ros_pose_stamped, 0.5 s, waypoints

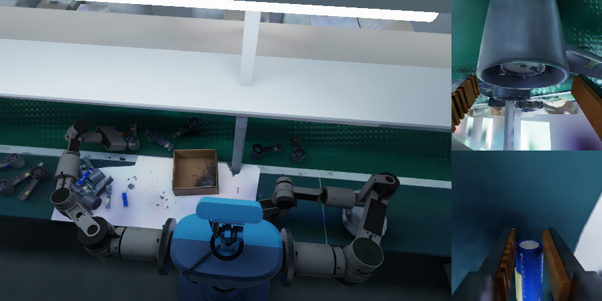R 219 -174 29, -15 6 -99, -30 95 11, 18. L 566 543 66, 51 -50 -70, 71 71 1, 67. Camera -178 -2 1203, 54 4 -84, 9 -100 1
right_pose: {position: {x: 0.2195, y: -0.1738, z: 0.0294}, orientation: {x: 0.156, y: -0.984, z: -0.042, w: 0.071}}
right_gripper: {position: 0.0177}
left_pose: {position: {x: 0.5657, y: 0.5428, z: 0.0661}, orientation: {x: 0.356, y: 0.851, z: -0.144, w: 0.358}}
left_gripper: {position: 0.0675}

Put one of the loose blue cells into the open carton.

right_pose: {position: {x: 0.2453, y: -0.1391, z: 0.1052}, orientation: {x: 0.312, y: -0.925, z: -0.215, w: 0.019}}
right_gripper: {position: 0.0125}
left_pose: {position: {x: 0.5432, y: 0.5621, z: 0.1245}, orientation: {x: 0.333, y: 0.857, z: -0.133, w: 0.370}}
left_gripper: {position: 0.0680}
